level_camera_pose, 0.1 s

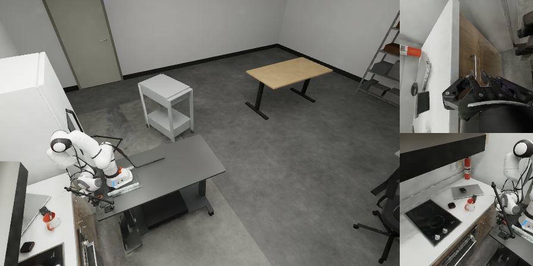R -1077 1646 1064, -75 66 10, 64 68 34, 24. Camera 1584, 0 65 76, 100 0 0
R231912516425566510564568534024

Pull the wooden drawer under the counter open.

R230914515425565509564569533024
